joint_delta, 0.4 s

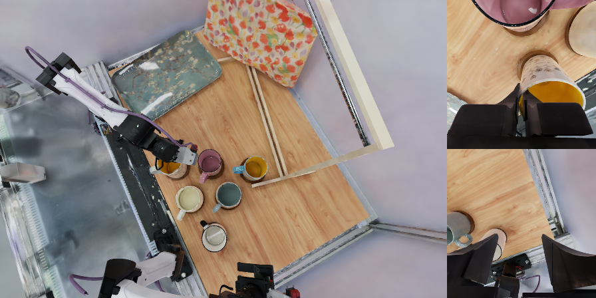R joints -38 73 75 -63 -7 -11, 226 -465 214, 45 -20 -87, -42 -91 -1, 79. L joints -62 92 68 -42 -11 -15, 178 13 107, 35 -27 -90, -70 -71 -6, 7. Camera 253 -221 931, 11 20 -97, 89 -46 0

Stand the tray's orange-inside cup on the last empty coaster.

R500500500500500500501 L503505476525506506523
